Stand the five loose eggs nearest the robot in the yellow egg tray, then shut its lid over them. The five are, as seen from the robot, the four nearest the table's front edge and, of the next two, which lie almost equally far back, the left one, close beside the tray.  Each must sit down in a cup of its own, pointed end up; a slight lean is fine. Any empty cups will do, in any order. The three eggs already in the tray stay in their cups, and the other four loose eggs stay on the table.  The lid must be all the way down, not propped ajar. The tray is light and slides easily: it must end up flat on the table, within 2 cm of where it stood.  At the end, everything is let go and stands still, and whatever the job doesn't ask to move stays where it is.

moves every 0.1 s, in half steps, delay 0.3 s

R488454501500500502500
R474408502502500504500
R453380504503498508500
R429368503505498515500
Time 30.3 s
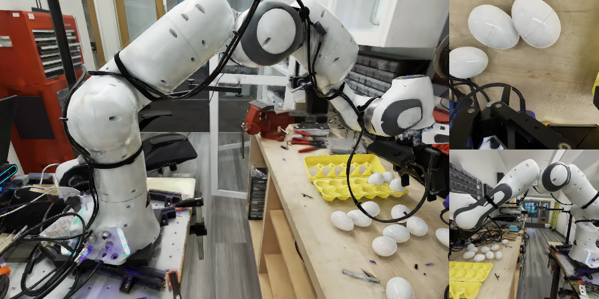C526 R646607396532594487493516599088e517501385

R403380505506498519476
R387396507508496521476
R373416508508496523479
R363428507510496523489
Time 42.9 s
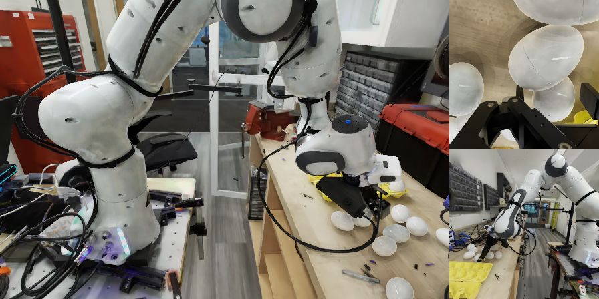C526 R611620392547586519463499593064e511486362

hold
R498498496
R498498496
R498498496
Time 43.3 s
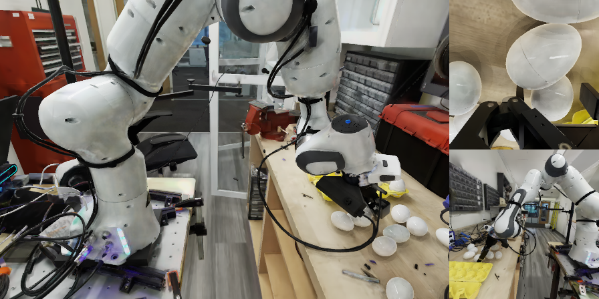C526 R611620393547586519463499593064e511486363

R498498496
R498498496
R498498498
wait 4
R498498500500500500466
R498498500500500500466
R498498500500500500469
R498498500500500500479
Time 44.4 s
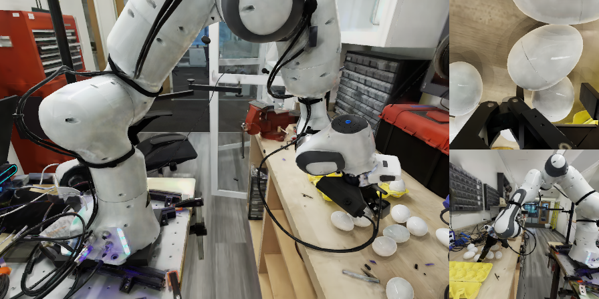C526 R611620393547586519463500593061e511486363

R498498500500500500486
R498498500500500500486
R498498500500500500486
hold
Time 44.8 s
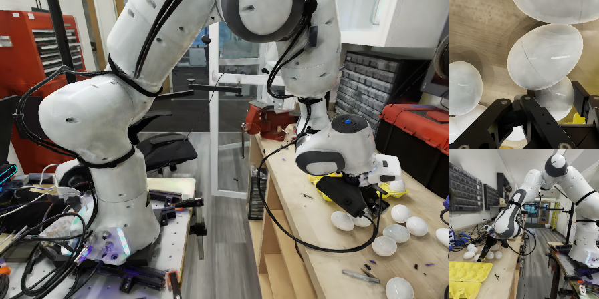C526 R611620393547586519463500593044e510485363

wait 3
R496480500
R496460500
R494446501503506508490
R490440503508512517490
R485442507515522528490
R483444510521530534490
R483450514525534538490
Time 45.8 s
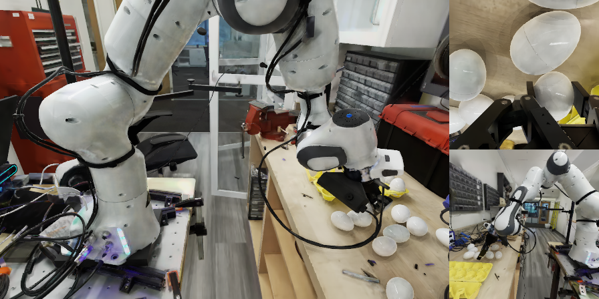C526 R611615392546587519464499593044e508482364

R486456517525536538490
R486464521526536539490
R486472523526536541490
R485478527526536541490
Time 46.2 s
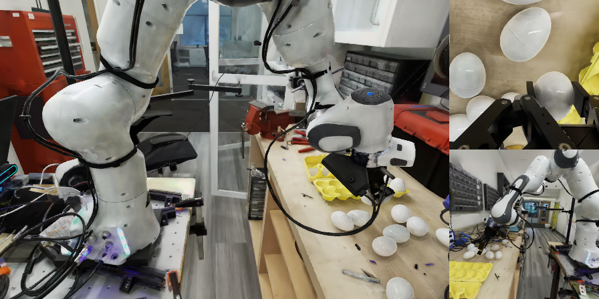C526 R608606393532592522483483597044e501475368

R485480529526536541490
R485482531526536539490
R485484533526536539490
R483486535526536539490
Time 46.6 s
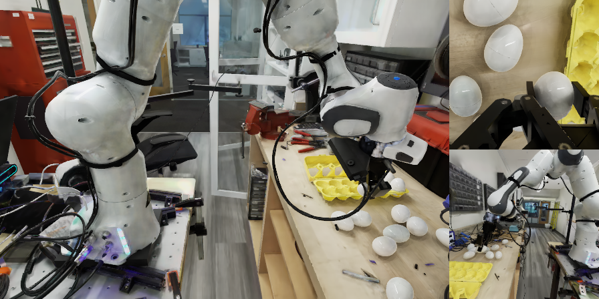C526 R604602395519594527502472596044e499472369

R481488536528536541490
R481490536528536541490
R483490537528536541490
R485494535528536541490
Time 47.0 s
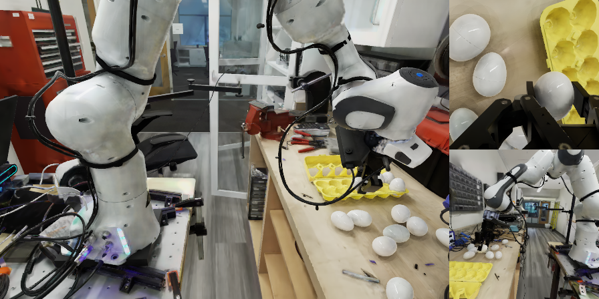C526 R599599399506593537528463589044e498472368

R485496533528538541490
R487502531528538541490
R489506531528536541490
R493508531530536541490
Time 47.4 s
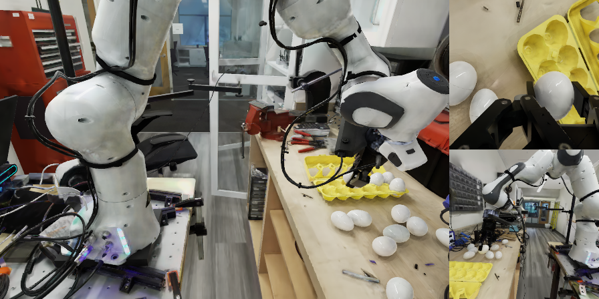C526 R595597403497589546548461579044e499472368

R495510532530536541490
R497510532530536541490
R499510532530538541490
R501510530530538541490
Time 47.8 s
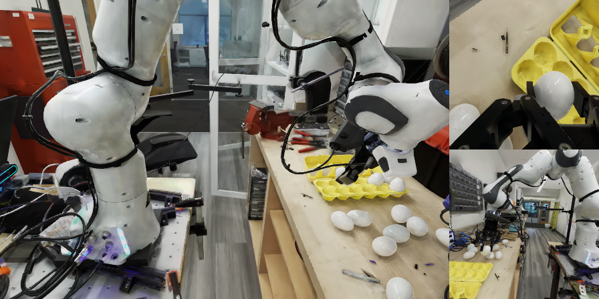C526 R590597406489580559570465562044e500474366

R503510528530538541490
R506512527532536539490
R508512525532536539490
R512514523532536541490
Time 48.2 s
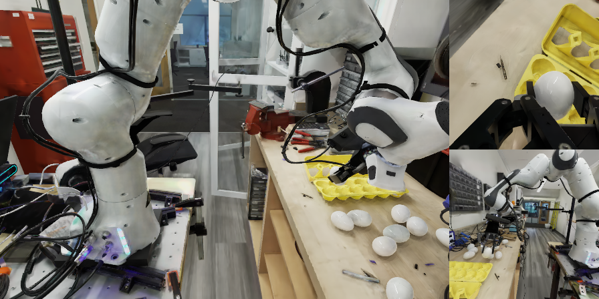C526 R587598409486571569586474544044e503476363

R514516521532538541490
R518518520532538541490
R518520518532536539490
R521516516527526529490
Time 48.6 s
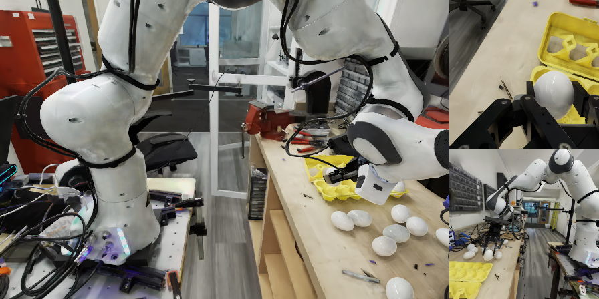C526 R585600410487561578595485527044e505479361

R521514514520516518490
R523512512515510509490
R525512514511506507490
R523514514512506505490
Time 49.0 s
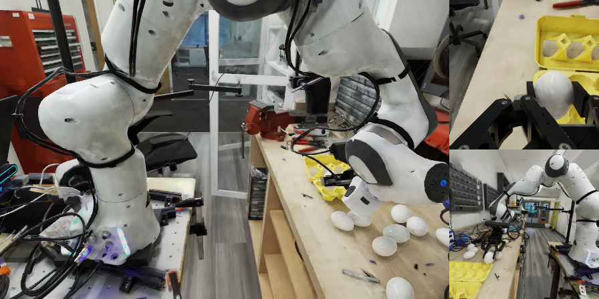C526 R585604411490552585599498513044e508483358

R523510512512504505490
R523508512512504503490
R523504512510504503490
R523500512510504503490
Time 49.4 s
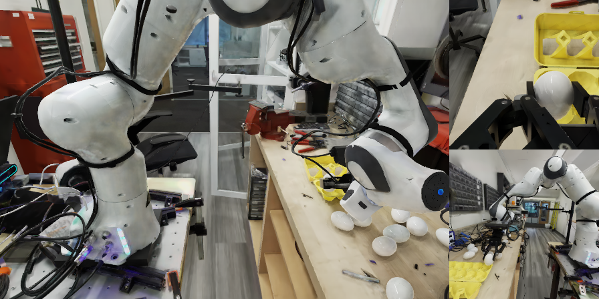C526 R585605411490551585599499512044e509484358

R523500510510504503490
R521500510510504503490
R517502508510504503490
R512502505508504503490
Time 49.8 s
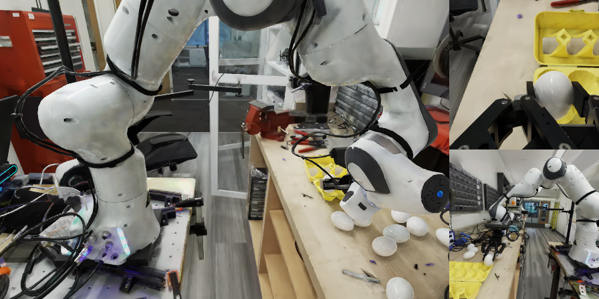C526 R585605412490551586599499512044e510485357

R508502503
hold
hold
R498496502
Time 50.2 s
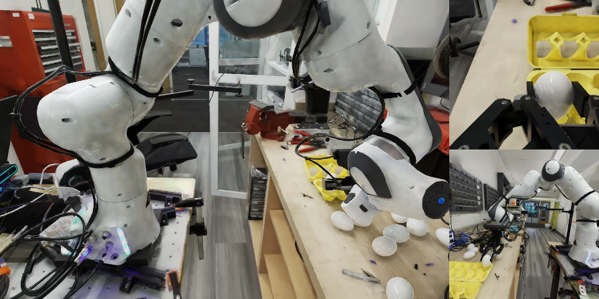C526 R588606412491547588600500510044e511487356

R496496500
R496498500
R496498498
R496498498
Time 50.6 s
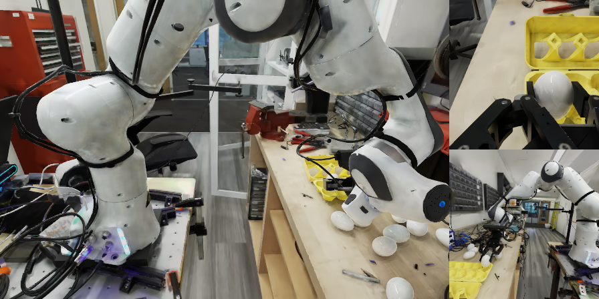C526 R588606413492546588600500509044e511488356

R496498498
R496498498
R496498498
R496498498
R496498498
R496498498
R496498498
R496500500
R494500499
R496502500
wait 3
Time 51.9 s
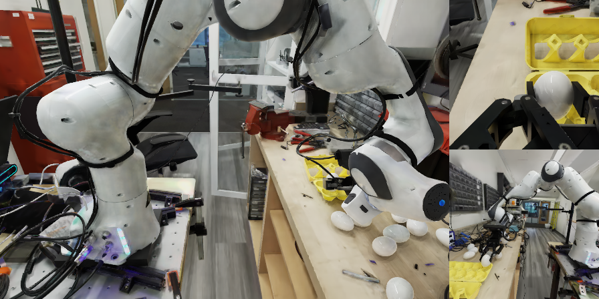C526 R588605413491546588600500510044e511487356

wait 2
R502514500
R504524500
R506530501
R508536503
R510540503
R510540505
R512540503
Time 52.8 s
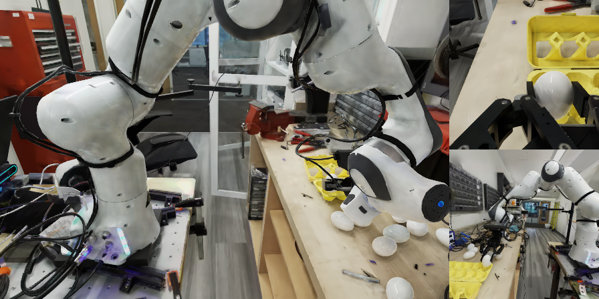C526 R587606412491547588600501509044e511488356

R512538503
R514534501
R516528501501498494490
R516526501501498494490
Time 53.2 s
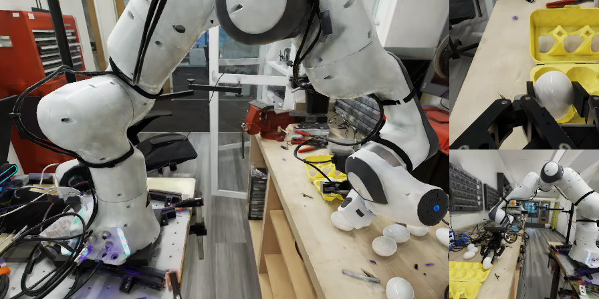C526 R586610412491547588600502509044e512489356

R516526503
R516526503
R516524501
R514522501
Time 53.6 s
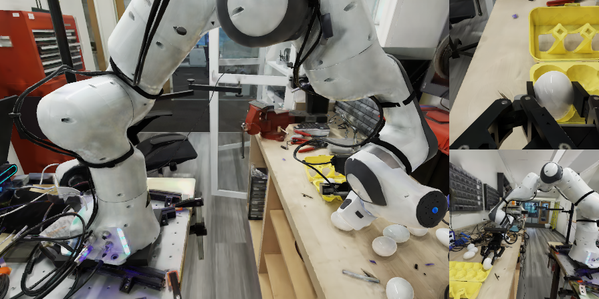C526 R586610412491547588600502509044e513490356

R510514501
R508506501
R504498500
R502496500
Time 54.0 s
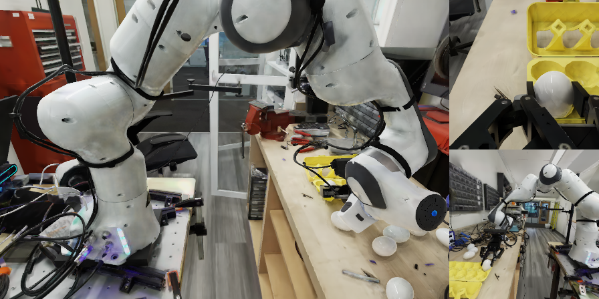C526 R587613413491547588600500510044e514492355

hold
hold
hold
hold
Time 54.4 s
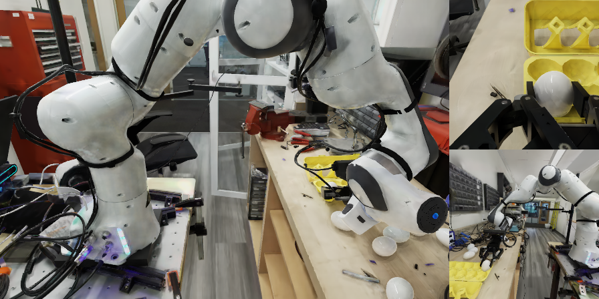C526 R588614413491547588600500510044e514493355

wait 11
R498498500500500500514
R498498500500500500509
R498498500500500500509
hold
hold
hold
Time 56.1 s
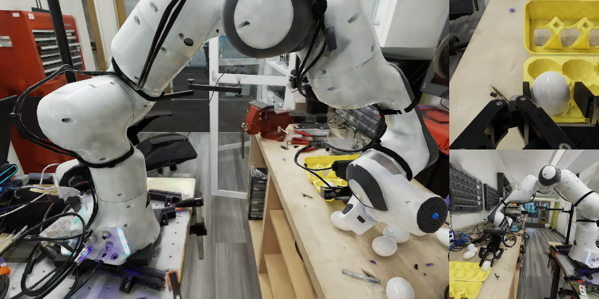C526 R588614413492547588600500510052e514492355

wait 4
R499480488
R500460474
R500448458498506502500
R497440443496510504500
R495444429493520507500
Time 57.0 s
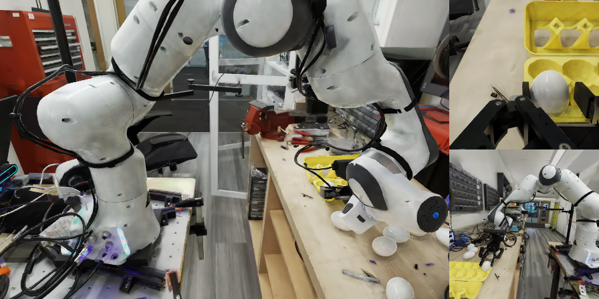C526 R589611411492548588600499509052e513490355

R492448417491526509500
R491460409491530509500
R489470405489530507500
R489480421491524507500
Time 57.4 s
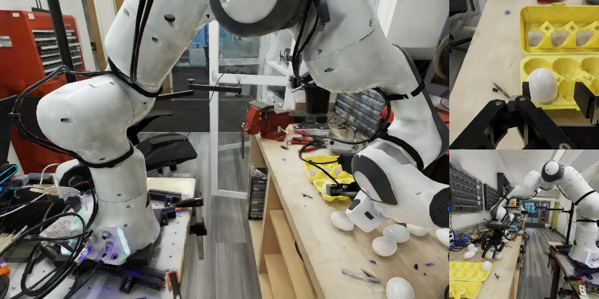C526 R589605402498550586600500503052e509485354

R491486421491524507506
R496490419491524507506
R496494415491524507505
R496494409491524507500
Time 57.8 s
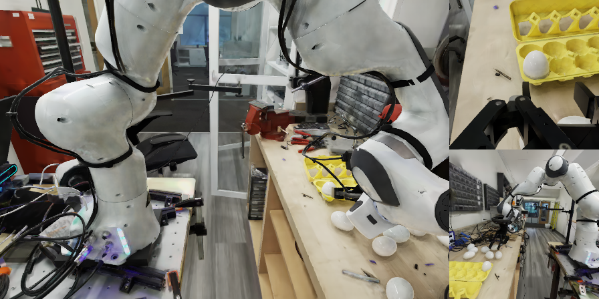C526 R588600389508554584599501490054e503478352

R497496405491522507500
R497496403491522505500
R499498428493518505500
R499500430493518505500
